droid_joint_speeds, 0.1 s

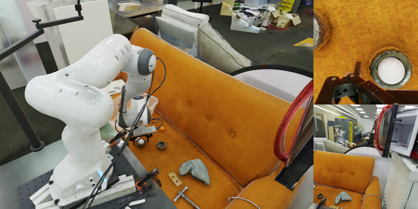R joints 30 79 1 -101 -34 172 -6, 363 265 13, -7 -11 -99, -94 34 3, 87. Camera -60 -482 1030, 46 63 -63, 81 -59 0

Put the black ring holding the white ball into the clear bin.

[0.00, 0.00, -0.01, -0.01, 0.01, 0.01, -0.01, 0.05]
